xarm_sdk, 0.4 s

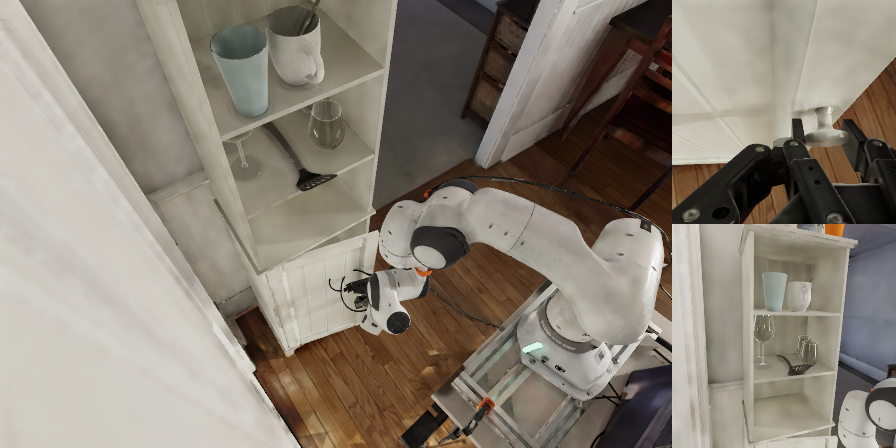R 464 140 -10, 57 -23 -79, -37 -93 1, 33. Camera 79 605 1396, 41 -34 -85, -63 -77 0
arm.set_servo_cartesian([463.8, 139.7, -10.0, 179.4, -37.7, -21.3])
arm.set_gripper_position(318)

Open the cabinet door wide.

arm.set_servo_cartesian([388.3, 183.7, -10.8, 180.0, -37.7, -31.5])
arm.set_gripper_position(4)
